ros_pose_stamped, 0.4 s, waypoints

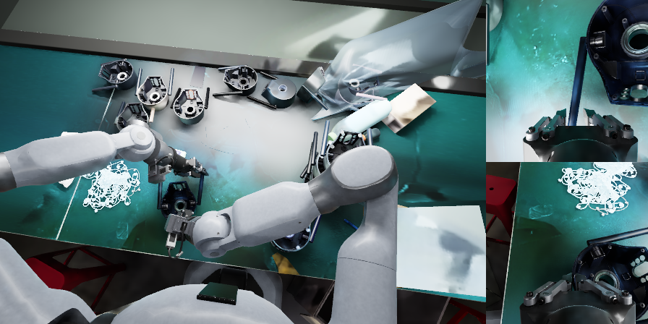R 242 214 46, 13 59 -80, 99 -9 9, 6. L 416 143 33, 2 -48 -88, -24 85 -47, 27. Camera 187 -30 867, 34 4 -94, 13 -99 0
right_pose: {position: {x: 0.2420, y: 0.2139, z: 0.0459}, orientation: {x: -0.690, y: -0.651, z: -0.261, w: 0.179}}
right_gripper: {position: 0.0060}
left_pose: {position: {x: 0.4159, y: 0.1431, z: 0.0332}, orientation: {x: 0.118, y: -0.962, z: 0.245, w: 0.020}}
left_gripper: {position: 0.0271}

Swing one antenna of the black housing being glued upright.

right_pose: {position: {x: 0.2420, y: 0.2140, z: 0.0460}, orientation: {x: -0.690, y: -0.651, z: -0.262, w: 0.176}}
right_gripper: {position: 0.0000}
left_pose: {position: {x: 0.4162, y: 0.1412, z: 0.0412}, orientation: {x: 0.098, y: -0.962, z: 0.254, w: 0.012}}
left_gripper: {position: 0.0098}
